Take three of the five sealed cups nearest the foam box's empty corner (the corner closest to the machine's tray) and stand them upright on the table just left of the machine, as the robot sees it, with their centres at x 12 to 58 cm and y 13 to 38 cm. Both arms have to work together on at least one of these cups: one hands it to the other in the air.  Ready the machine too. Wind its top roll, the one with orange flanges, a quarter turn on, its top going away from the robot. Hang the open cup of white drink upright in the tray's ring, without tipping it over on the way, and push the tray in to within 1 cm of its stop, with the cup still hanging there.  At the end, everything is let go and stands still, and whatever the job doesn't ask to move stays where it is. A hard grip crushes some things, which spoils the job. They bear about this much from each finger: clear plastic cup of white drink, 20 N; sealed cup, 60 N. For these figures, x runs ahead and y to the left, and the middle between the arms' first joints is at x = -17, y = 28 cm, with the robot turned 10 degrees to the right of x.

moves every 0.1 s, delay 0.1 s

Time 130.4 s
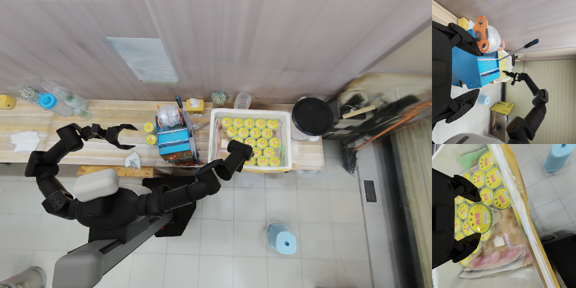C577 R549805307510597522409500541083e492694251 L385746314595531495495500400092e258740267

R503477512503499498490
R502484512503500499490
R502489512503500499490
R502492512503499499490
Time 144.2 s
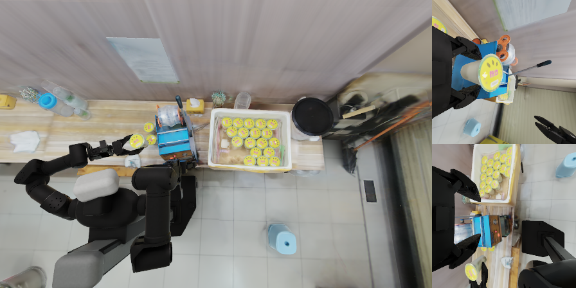C577 R456727278498596527400500494092e451658192 L383764313588532534536500407069e249739254

L492539493498492500490
L495526493498495500490
L496525494499495499490e500514489
L496529496500493499490e501518488
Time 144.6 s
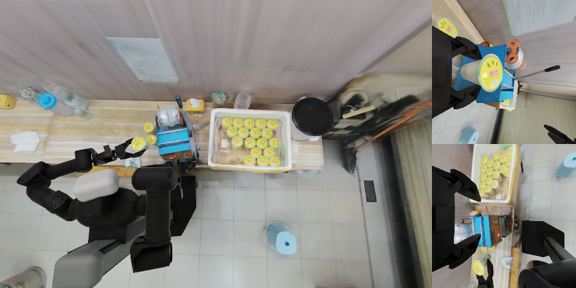C577 R456727278498596527400500494092e451658192 L380776313584531544546501411069e248744249

L495538492498492500490
L498524493499495499490
L498525493499495499490
L496530496499493499490
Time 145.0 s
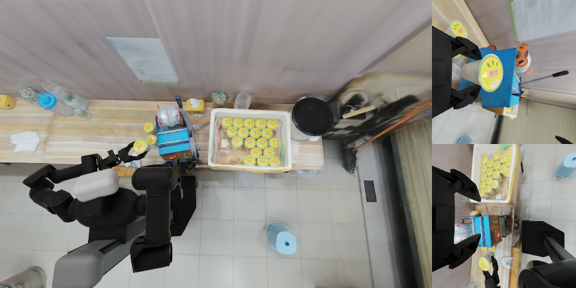C577 R456727278498596527400500494092e451658192 L378788311580531552555501416069e248750245

L496539492498492500490
L498526493499495500490
L499525493499496499490
L497528496500493499490
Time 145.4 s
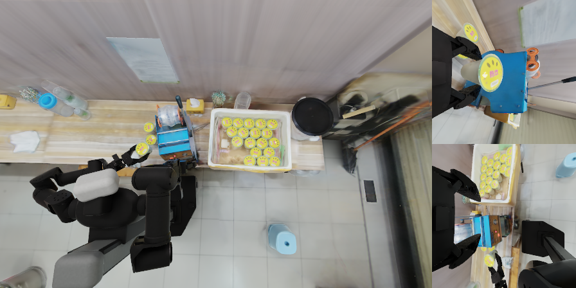C577 R456727278498596527400500494092e451658192 L376800310574531559562501422069e250756242

L496539492498492500490
L499526493498495499490
L499525495499496499490
L499529498500495499490
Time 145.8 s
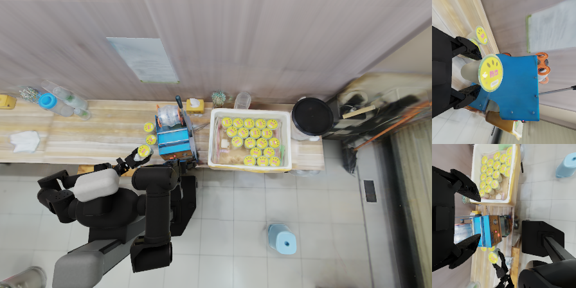C577 R456727278498596527400500494092e451658192 L374811309568531566569500428069e253762240

L499539495499495500490
L500525496e509516491
L502524499e510516492
L502528504500498499490
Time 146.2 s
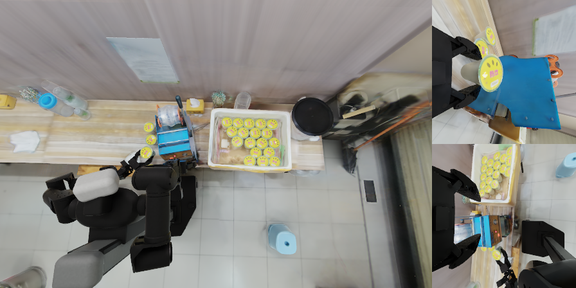C577 R456727278498596527400500494092e451658192 L373823308565532569573500432069e256769238

L502535503
L504535502
L505536502
L505535502
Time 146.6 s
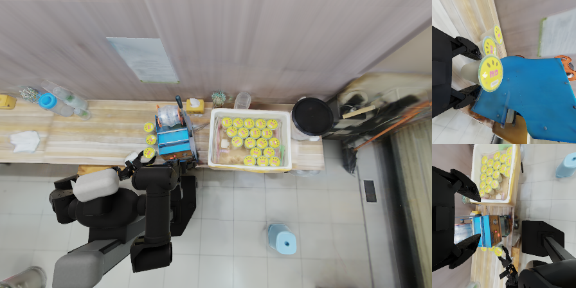C577 R456727278498596527400500494092e451658192 L374837310564531571574500433069e262775236

L504528501
L503522500
L503516500
L502514499
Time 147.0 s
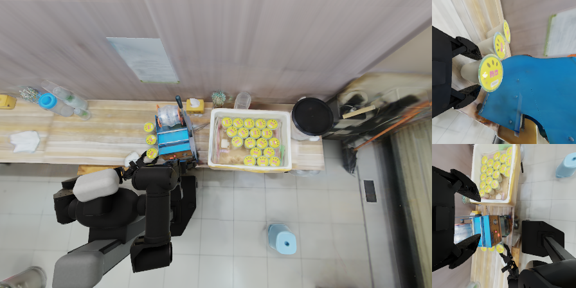C577 R456727278498596527400500494092e451658192 L375848310564532571574500433069e268780236

L502507499
L502502499
L503497500500500500524
L503497500500500500524
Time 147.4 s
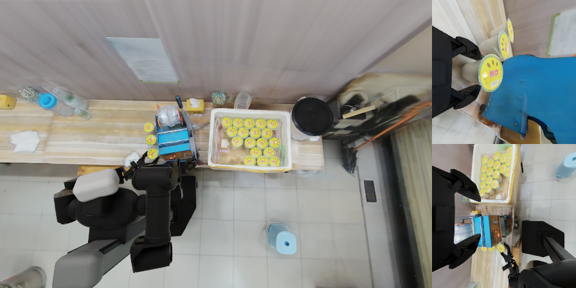C577 R456727278498596527400500494092e451658192 L375851310563532571574500433069e269782236

L502497500500500499521e501502496
L500500500500500500510e501502496
L490491489
L481479478
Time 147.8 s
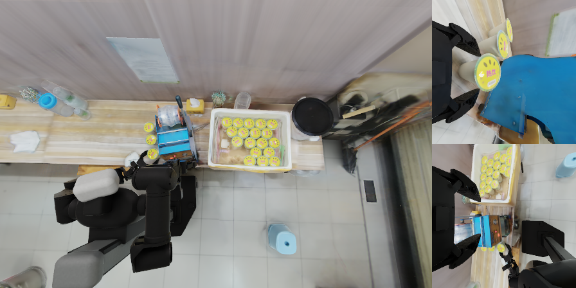C577 R456727278498596527400500494092e451658192 L375849310563531571575500433092e268781235

L477470473
L480467474
L485456481
L489449485
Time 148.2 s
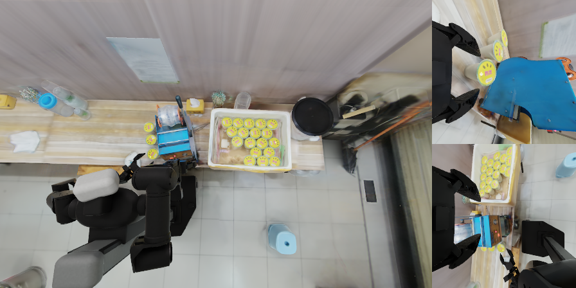C577 R456727278498596527400500494092e451658192 L367837301563531571575500434092e257772231

L494443496504503502460
L497442505507505504460
L501447517511506506460
L504454523514508507460e493486505
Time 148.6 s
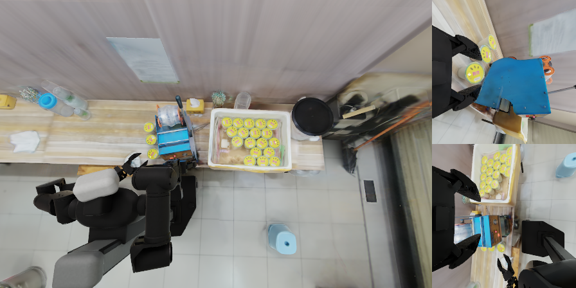C577 R456727278498596527400500494092e451658192 L365817300565531570572507430064e249760230

L506462527515509508460e497492507
L505466529515508509460
L506467529516508509466
L507467528516508509480
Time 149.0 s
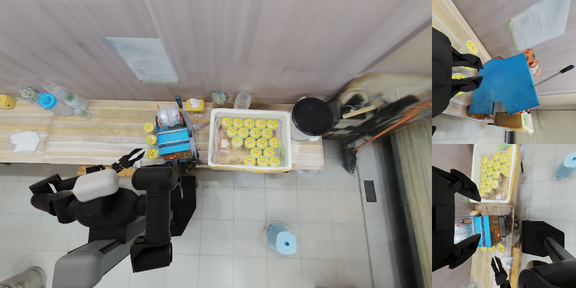C577 R456727278498596527400500494092e451658192 L367803310570525567560529426013e247756234

L507468528515508509494
L507468528515509508500
L507468528515509508500
L506469529515508509500
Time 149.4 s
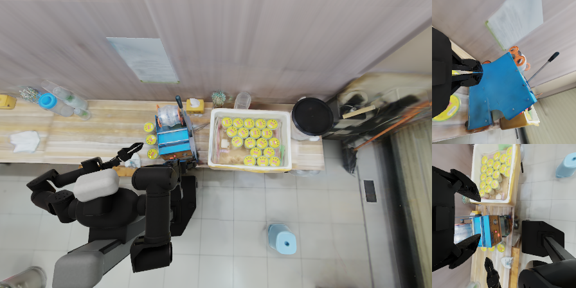C577 R456727278498596527400500494092e451658192 L370791320576521562546551427000e248754240

L506468529515508509500
L506468529515508509500
L506468529515508509500
L507468529515508508500
